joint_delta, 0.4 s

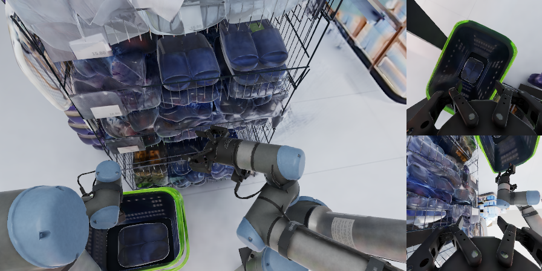R joints -49 -58 -153 5 100 174, 351 -116 968, 55 72 -42, -79 61 1, 84. L joints -94 -106 -143 -28 103 -120, 322 211 598, -10 23 -97, 91 42 1, 83. Camera -26 -76 1634, 51 -11 -85, -20 -98 0

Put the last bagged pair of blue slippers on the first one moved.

R500500500500500500499 L501272490765509631499
